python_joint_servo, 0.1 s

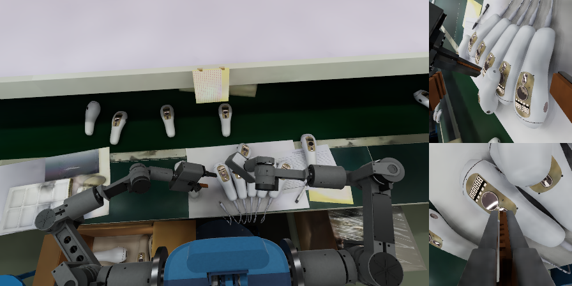R joints 7 76 -96 -96 -74 -58, 381 -73 145, 25 26 -93, -57 -74 -36, 0. L joints -1 49 -107 -122 40 111, 336 36 179, 1 -84 -55, -29 52 -80, 68. Camera 22 14 1124, 46 -1 -89, -6 -100 -2
right.servo_j([0.119, 1.332, -1.671, -1.676, -1.289, -1.010])
right.gripper.move(0.000)
left.servo_j([-0.016, 0.856, -1.873, -2.122, 0.695, 1.931])
left.gripper.move(0.068)

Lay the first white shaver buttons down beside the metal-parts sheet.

right.servo_j([0.123, 1.331, -1.670, -1.673, -1.286, -1.010])
left.servo_j([-0.018, 0.853, -1.873, -2.121, 0.687, 1.925])
